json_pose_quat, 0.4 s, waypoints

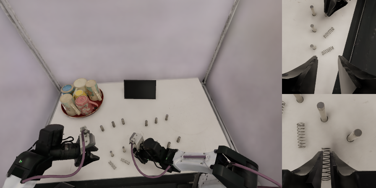R 183 -10 49, 43 71 -56, 84 -55 -5, 14. L 134 150 221, 23 -80 -55, -96 -28 1, 36. Camera -105 -46 859, 66 -1 -75, -5 -100 -3
{"right": {"position": [0.183, -0.010, 0.049], "rotation": [0.243, -0.782, -0.409, -0.401], "gripper": 0.014}, "left": {"position": [0.134, 0.150, 0.221], "rotation": [0.288, 0.706, -0.528, 0.375], "gripper": 0.036}}

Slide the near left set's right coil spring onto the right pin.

{"right": {"position": [0.197, -0.012, 0.095], "rotation": [0.245, -0.893, -0.233, -0.298], "gripper": 0.000}, "left": {"position": [0.134, 0.150, 0.222]}}
